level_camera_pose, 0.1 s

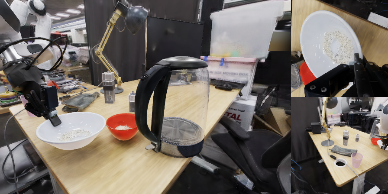R -244 195 347, 52 83 -21, -78 56 29, 4. Camera 268, 1 32 95, 100 -2 0
R439549337552583479422556529004

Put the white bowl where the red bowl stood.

R444554327550582471429558540000
